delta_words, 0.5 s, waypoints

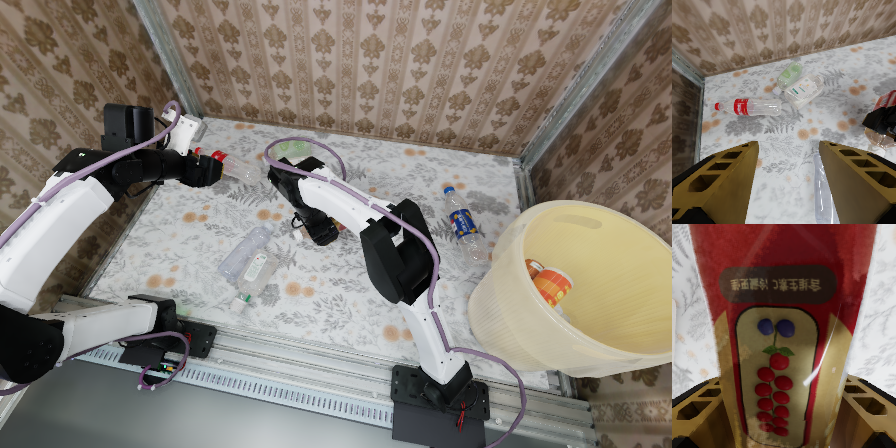R -36 676 422, 17 96 21, 50 10 -86, 59. L -288 506 484, 33 66 68, 90 0 -43, 61. Camera 751, 0 84 54, 100 0 0

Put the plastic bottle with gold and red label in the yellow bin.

R right 6 up 19 near 5 tipaway 0 close 41 L right 0 tipaway 0 open 1
